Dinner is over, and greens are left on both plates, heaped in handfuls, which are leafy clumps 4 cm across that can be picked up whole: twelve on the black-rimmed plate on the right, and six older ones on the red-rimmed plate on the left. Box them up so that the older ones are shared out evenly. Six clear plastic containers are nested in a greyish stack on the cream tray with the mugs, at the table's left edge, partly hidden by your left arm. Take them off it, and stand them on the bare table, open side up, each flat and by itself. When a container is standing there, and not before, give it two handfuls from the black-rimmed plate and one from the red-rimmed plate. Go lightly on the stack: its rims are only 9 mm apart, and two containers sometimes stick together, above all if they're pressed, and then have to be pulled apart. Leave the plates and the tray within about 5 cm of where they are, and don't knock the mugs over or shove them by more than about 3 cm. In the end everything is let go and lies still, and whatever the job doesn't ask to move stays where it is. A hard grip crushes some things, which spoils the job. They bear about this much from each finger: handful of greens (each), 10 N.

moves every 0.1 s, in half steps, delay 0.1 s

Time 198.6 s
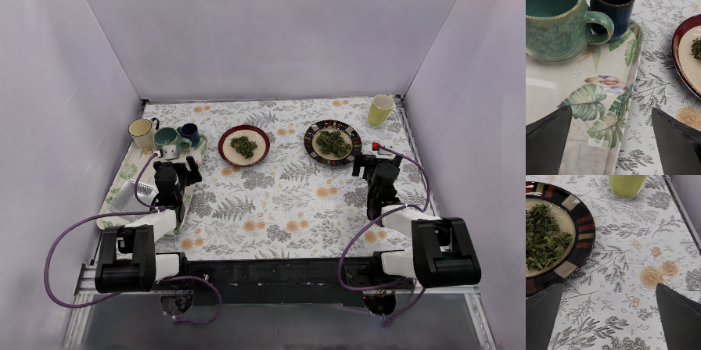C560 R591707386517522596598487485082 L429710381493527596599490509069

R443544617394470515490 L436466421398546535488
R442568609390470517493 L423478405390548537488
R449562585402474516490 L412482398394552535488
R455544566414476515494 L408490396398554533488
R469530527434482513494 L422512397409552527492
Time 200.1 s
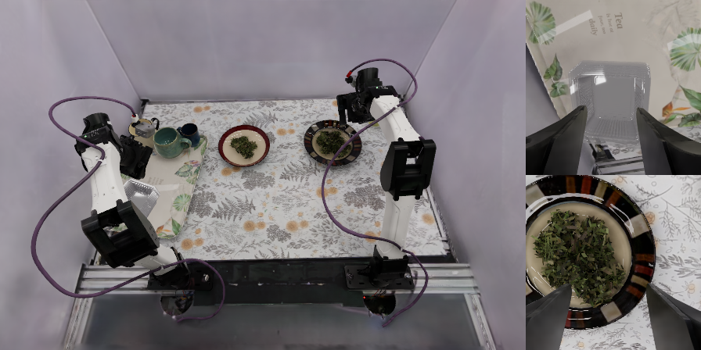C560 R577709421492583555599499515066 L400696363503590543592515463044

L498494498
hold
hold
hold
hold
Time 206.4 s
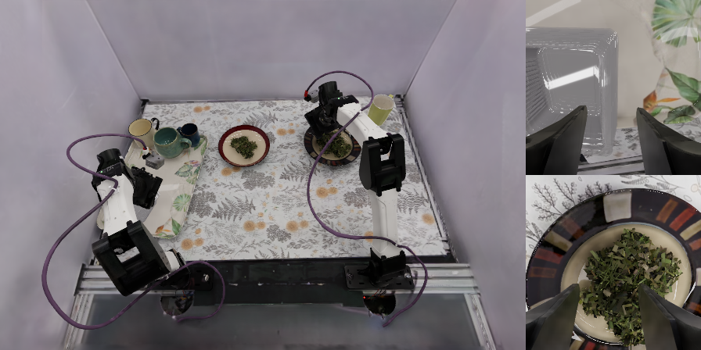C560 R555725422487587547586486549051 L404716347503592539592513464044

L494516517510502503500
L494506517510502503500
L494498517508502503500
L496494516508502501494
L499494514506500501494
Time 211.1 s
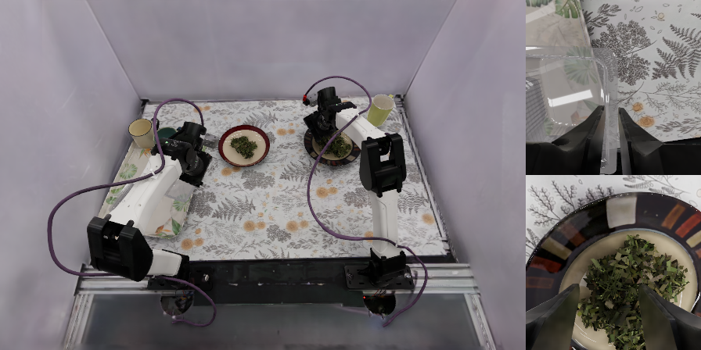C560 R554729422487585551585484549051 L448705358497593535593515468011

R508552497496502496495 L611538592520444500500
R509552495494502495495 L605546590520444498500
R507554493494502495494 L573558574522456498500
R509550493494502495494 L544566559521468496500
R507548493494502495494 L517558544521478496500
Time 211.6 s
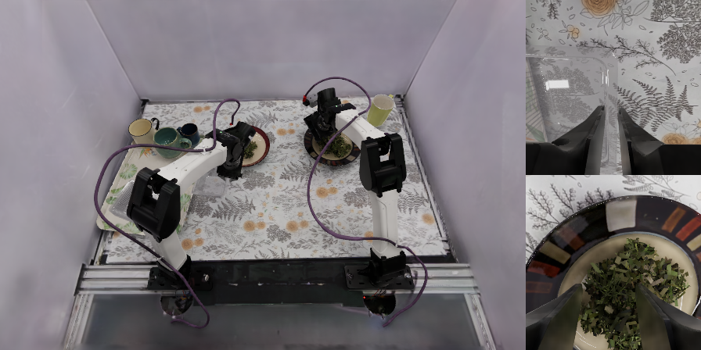C560 R554730423487585552585483549045 L469719369486593534598518490011

R507538495494502495494 L503554532516486498500
R504526498496500496494 L499542528514490499500
R502514498498500498494 L499530526512494499500
R502506496498500500494 L499514524512496499500
R500504496498500500494 L498502522512496501500
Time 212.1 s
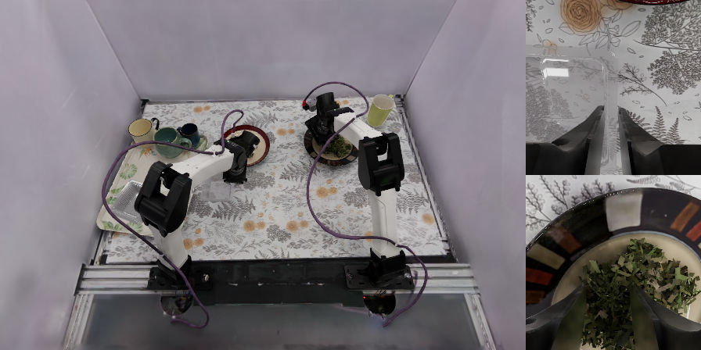C560 R555735422489586550585482549036 L471729371485592536598517497011

R500504496498500500494 L496498520510496501522
R500504496498500500495 L494496517508496503522
R500504496498500500495 L493496513508496503518
R500504496498500500507 L493498511506498503500
R500504496 L493480511506498503500
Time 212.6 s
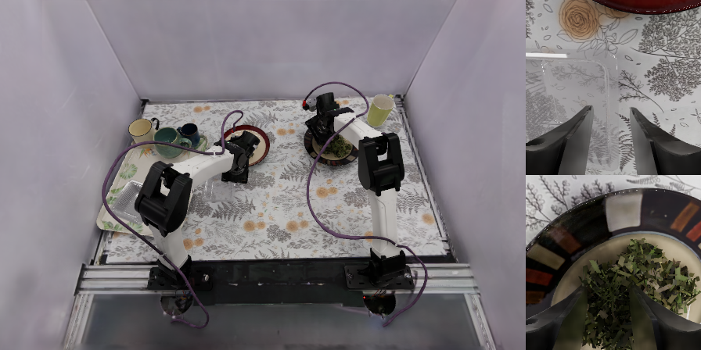C560 R555735422489586551586482549035 L471730372485591539599517498032

R500504496 L495462508
R500488498500500500500 L491424505
R500474500504500500500 L490388503
R500442504510500503500 L449378491504506498500
R497410506518500504500 L403386470504514498500
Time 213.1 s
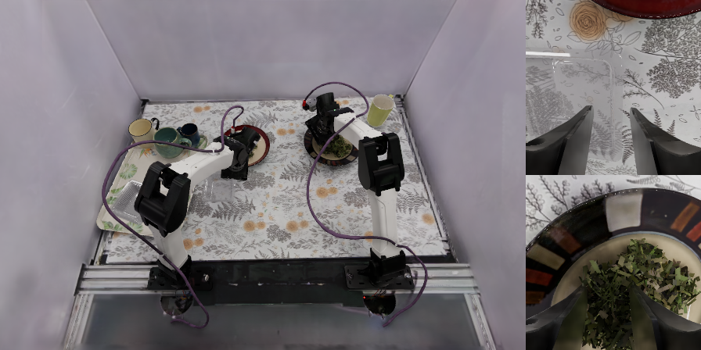C560 R555735422489586551586482549035 L471726373484591539598518498032

R492370503525500507500 L353414446500522502500
R482332502533500510500 L334442434496532502500
R457318489524516519500 L338464431492540503506
R433328471509532527500 L348474434492546501506
R420362455494540534500 L356474437492550499507
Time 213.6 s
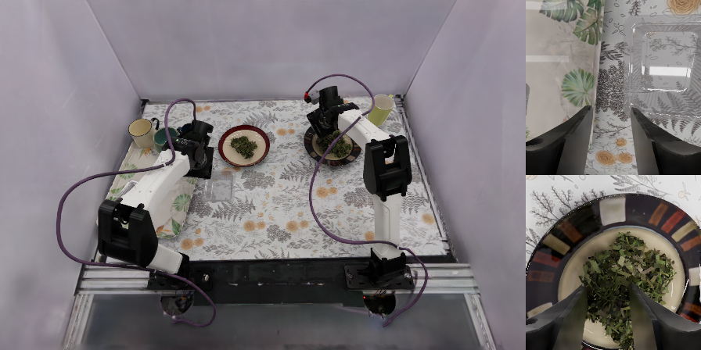C560 R553721421488581557587481545035 L441709366485589543598518496035

R421392447486544533500 L360472439494554497500
R447420450485538527500 L371476442496556498500
R468436458488534521500 L383480445496558496500
R485454474493524513500 L416504455496554496500
R494464485497516510500 L443520468499550494500
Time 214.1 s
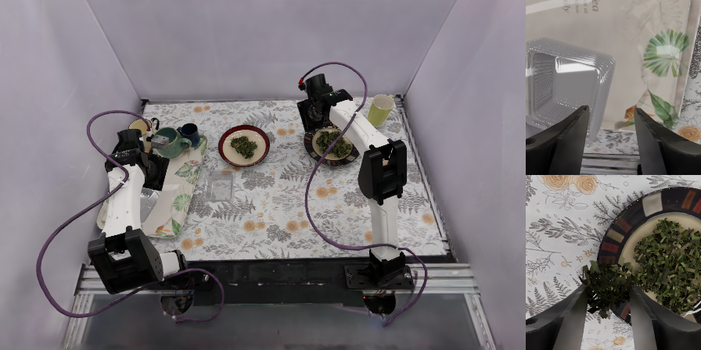C560 R541709414487584553596496529035 L408705354490590542597519483040

R494464495503510506500 L481528490503544494500
R492462501505506507500 L506536501503534492500
R494460503508506505500 L515526510505526492500
R491460505508504505500 L514508516509520493500
R493462505508504505500 L510498517511514495500
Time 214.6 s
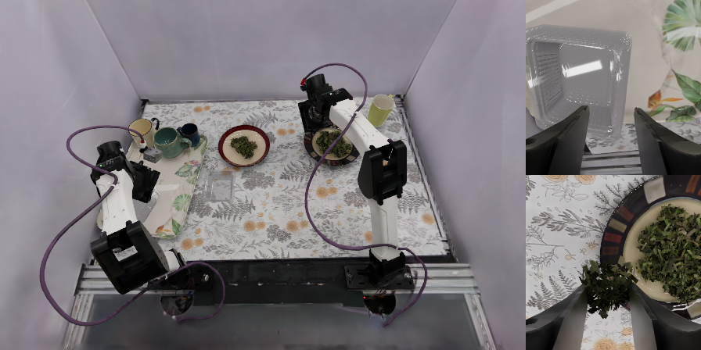C560 R541709413488585551597499525035 L402710349497592539594517469040

R494470503508502505500 L510496515509512493500
R498480500 L511496511509510493500
R500486498 L513496511507510493500
R500486498 L511496509507508495500
R500486500 L509498507504506496500
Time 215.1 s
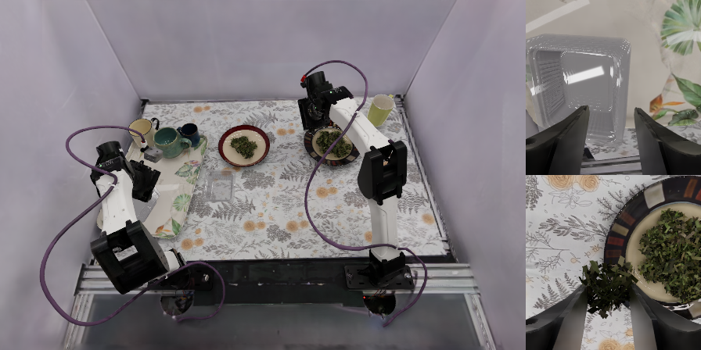C560 R540706413487584553597500523035 L403710351499591542592516466040

R500488498 L506498505
R500494500
hold
R500508500
R500510500
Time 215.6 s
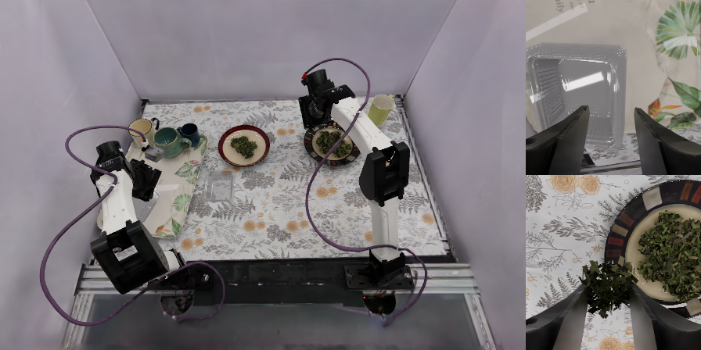C560 R540703413487583555597500523035 L404710352502590543592515464040

R500510500
R500506502
R500504502
R500502504
R500502504
hold
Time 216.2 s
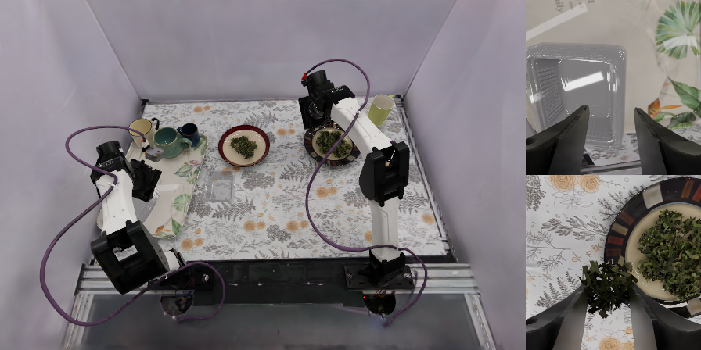C560 R540704413487583554597500523035 L404710352502590543592515464040

hold
R483506494500496500500 L497510494
R467508486500492500500 L495524487
R421514464502484500500 L494534485
R385518446504476502500 L491534489
R355516430506472505500 L492530499
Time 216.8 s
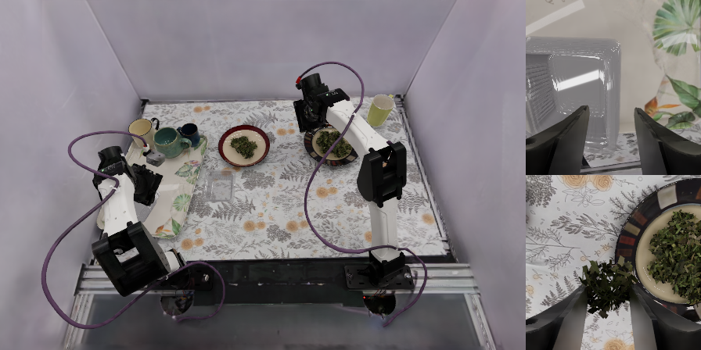C560 R536705412486583554596500526035 L404714349502591542592514464040

R341504429511470507500 L493528505
R342496433513474509500 L493524507
R346496437513476509500 L493520509
R349500440513476511500 L493512509
R349510440511476509500 L495506508
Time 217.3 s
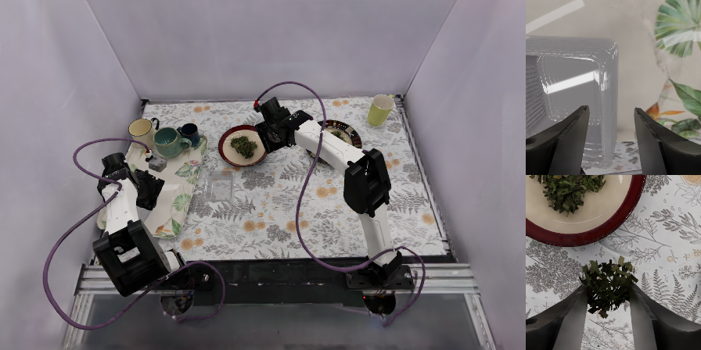C560 R505710395472581551588500548035 L404720348502591542592515464040

R345522443509476509500 L495504506502500500494
R339532445507476507500 L498504504500500500494
R339538445506476505500 L498504502500500498488
R343536443506476505500 L498504502500500498488
R378552457506482505500 L498504502500500498488
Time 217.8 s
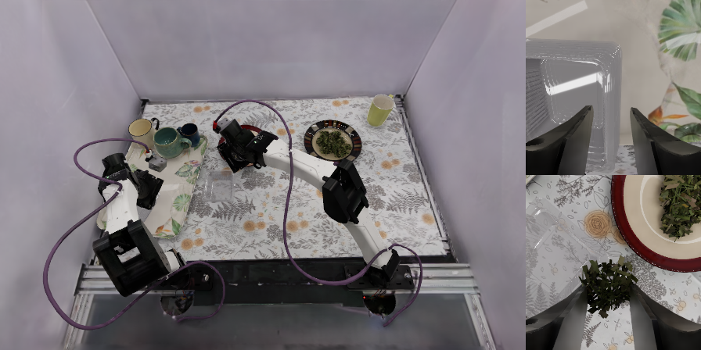C560 R471713379456576548574500567035 L403720349501590543592516465029

R415574469502488500500 L500504502498500498488
R461598490 L502504500498502498488
R483612508 L502502500500502498490
R496598518 L502498500500502500492
R501584514 L502498500500500500494
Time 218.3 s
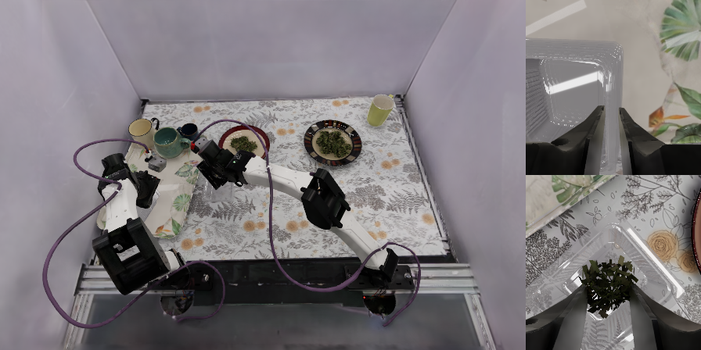C560 R456725371451575545567500574035 L403721349501590543592516465011

R496554516 L502482500500500500495
R496536516 L502466500500500500495
R499528514502502502514 L502440500500500500504
R503532512500502500512 L502416502
R505534509498502498509 L506400501
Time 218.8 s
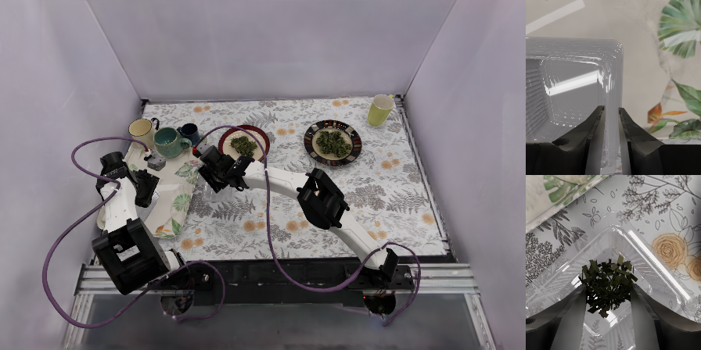C560 R455729372450574546567500574037 L403719349502591542592515465011

R507528509 L513398493
R505506509 L545424477
R507486509 L574448464
R509430509 L579472460
R509374509 L561484460496494500500
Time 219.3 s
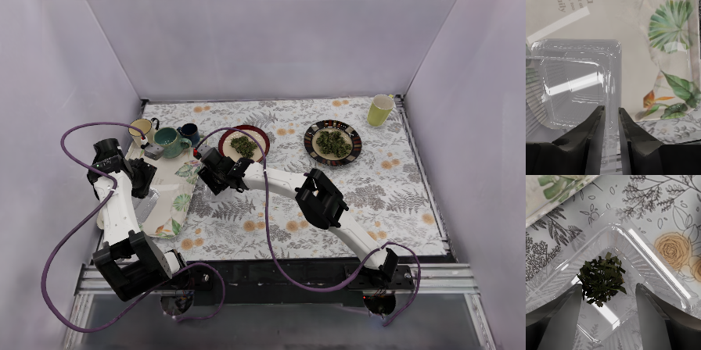C560 R456732372451574545568500574047 L408703350503589546591517462011

R554370524496520500500 L528502467492488499500
R607398535492540495500 L509510475490486499500
R671458542483560490500 L500508482492488501500
R698472553483572492500 L497506486494490501500
R701466557486578499500 L497506488494492503500
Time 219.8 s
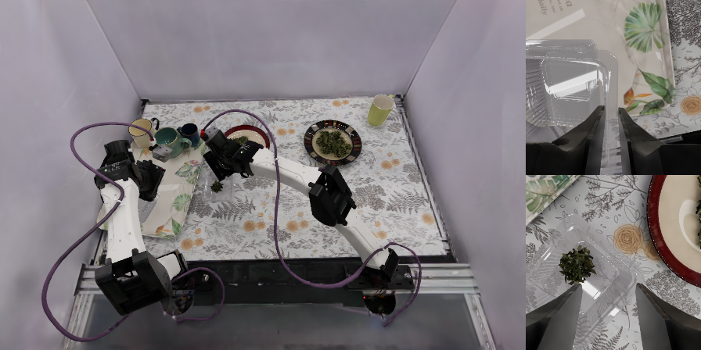C560 R467718378460576551579501562047 L414701347504589546591516462011

R689458560490578503500 L497504488494492503500
R681458555492578503500 L497502490494494503500
R680468551492578503500 L499502492496496502500
R684476546490578501500 L498500496
R686478544488578499500
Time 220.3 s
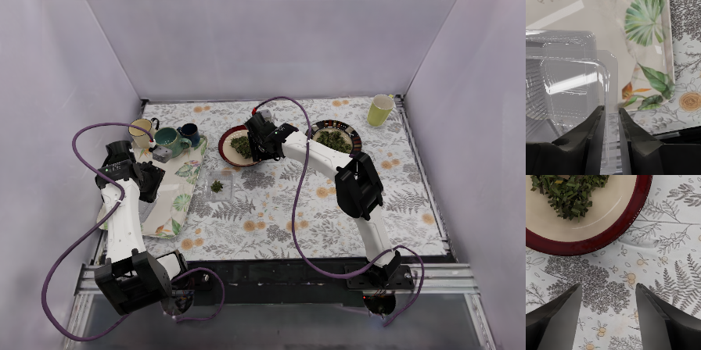C560 R502716392486580558598503519047 L414702345501590543592516465011

R689476542488576499500
R689476538488576499500
R687474536488576499500
R685470534488576499500
R673472534490574499504
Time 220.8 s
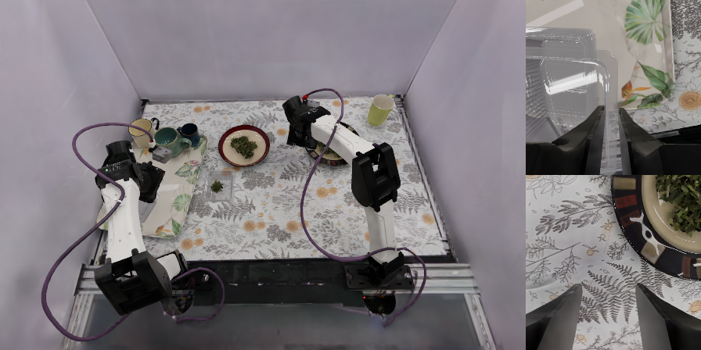C560 R537717403513585552596503472047 L414702345501591542592515465011

R663484535488574497500
R628526522485558494500
R596554508481542494500
R553558490483524494500
R525544489488512495500
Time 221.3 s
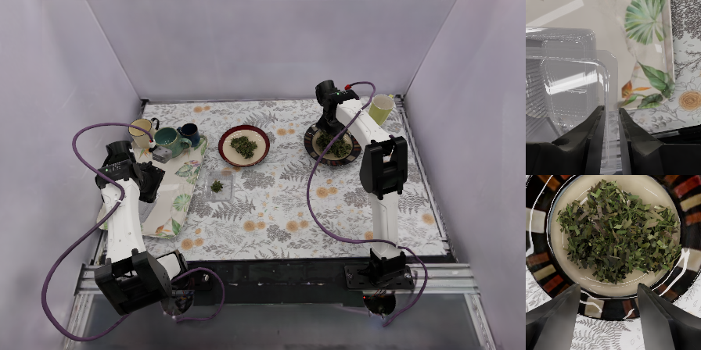C560 R563719413530586541579502439050 L414702345501591542592515465011

R513520489494506497500
R511510489496504496500
R511506489496504496500
R511502489496504496500
R511502489496504496500
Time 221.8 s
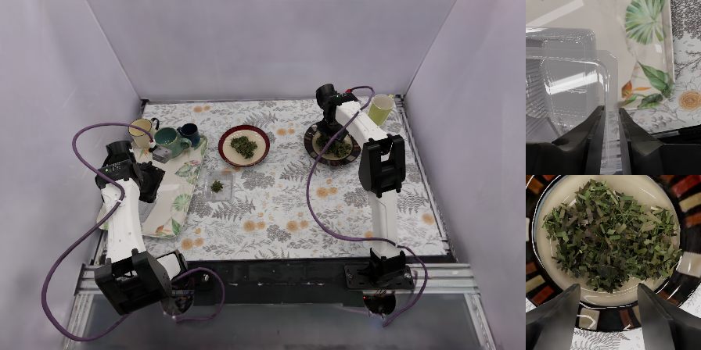C560 R563722413530587539578501437050 L414702345501591542592515465011

R511502487496504496500
R511502487496504496500
R509500489496504498500
R507496493
R505494492
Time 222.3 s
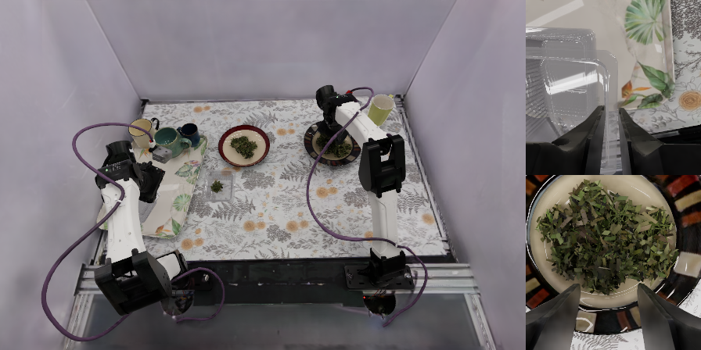C560 R564723412532587538577499436050 L414702345501591542592515465011

R505494494
R502494498
R502494500
R500494502
R500492504
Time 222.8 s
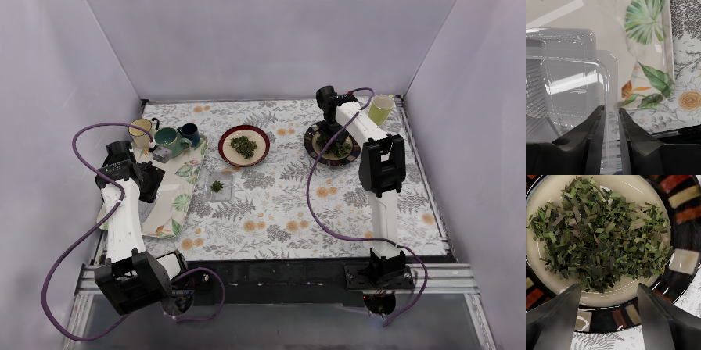C560 R565724411533587536576498435050 L414702345501591542592515465011

R498492504
R498494504
R498492504
R498492504
R499506506 L516498498502498500500
R501520506 L533498493502496500500
R501534506 L578496484502488500500
R503546506 L610498471500478502500
R502554502 L635510456496466502500
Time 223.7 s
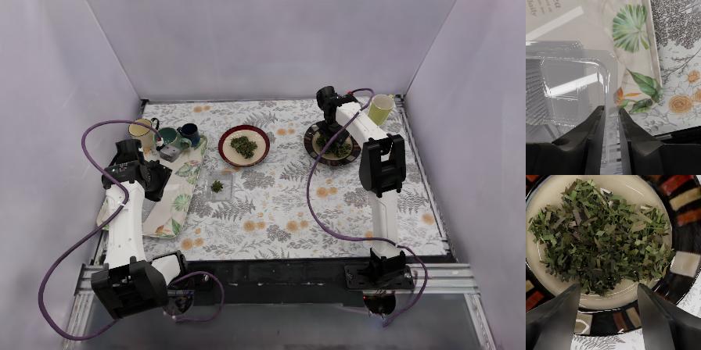C560 R565725411533587536576498435050 L422700346503589545591516461011

R500556504 L636522446492454501500
R498554504 L629544443490438503500
R498550504 L618560448491426505500
R498542504 L603578459497418508500
R498534504 L592592469501414508500
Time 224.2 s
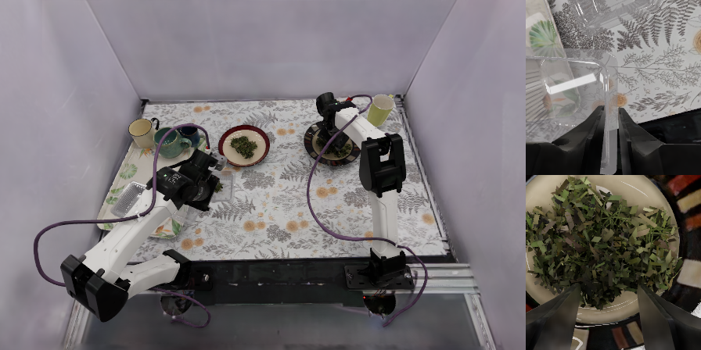C560 R566730411533587536576499435050 L454701338504590543592513463011

R498530502498498500495 L552606485507426509500
R500532498496498500495 L522610498514442505500
R500532496496498500494 L495598510518458502500
R500532496496498500494 L488584517518472502500
R500530496496498500494 L490562519516482502500
